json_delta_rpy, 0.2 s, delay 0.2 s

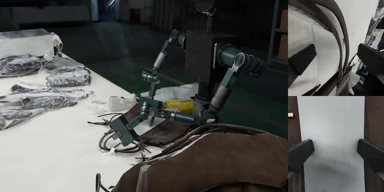R 391 -52 42, 29 18 -94, 53 -85 0, 80. L 651 109 50, 47 -57 -67, 44 -51 74, 80. Camera 1028 1677 894, -32 -88 -34, -94 34 0

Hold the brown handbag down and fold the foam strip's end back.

{"left": {"position": {"x": 2.7, "y": -2.7, "z": 2.1}, "rotation": {"roll": -1.4, "pitch": -0.8, "yaw": 0.5}}}
